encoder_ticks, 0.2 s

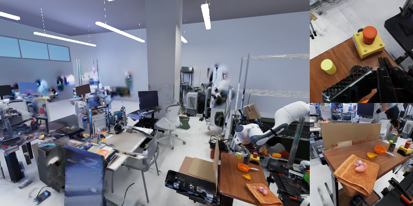R joints 19 28 -19 -106 -25 104 -47, 524 -110 172, -39 -54 -75, -85 52 7, 5. Camera 747 1379 888, 46 -86 -22, -88 -47 0
2266,2367,1833,844,1763,3236,1509,5

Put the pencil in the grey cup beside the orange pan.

2292,2507,1818,975,1718,3130,1550,0
